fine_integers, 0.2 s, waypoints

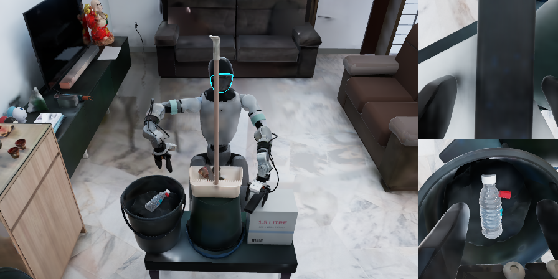R 236 -297 837, 11 13 -99, 65 74 17, 55. L 375 119 713, 39 -28 -88, -58 -81 0, 74. Camera 1514 -216 1900, -81 8 -58, 10 99 0
23646,-29704,83732,10794,28757,2426,5517,37467,11885,71282,27621,-8898,7106,7388

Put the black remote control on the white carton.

23644,-29697,83718,10790,28762,2426,5614,37657,12205,71461,27699,-8899,7135,7424
